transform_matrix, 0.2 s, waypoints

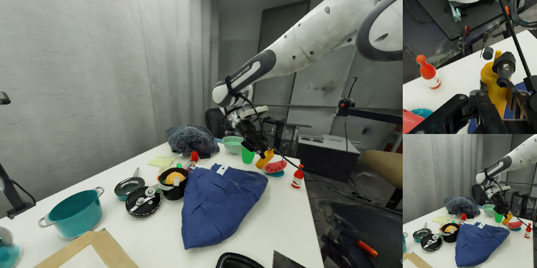R 459 -173 156, -71 32 -63, 44 89 -5, 25. Camera 429 357 410, 50 -80 -33, -85 -53 -1
matrix: -0.549 0.445 -0.708 0.459 0.317 0.894 0.316 -0.173 0.773 -0.050 -0.632 0.156; gripper: 0.025

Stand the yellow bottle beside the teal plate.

matrix: -0.497 0.363 -0.788 0.410 0.236 0.930 0.280 -0.175 0.835 -0.047 -0.548 0.161; gripper: 0.000
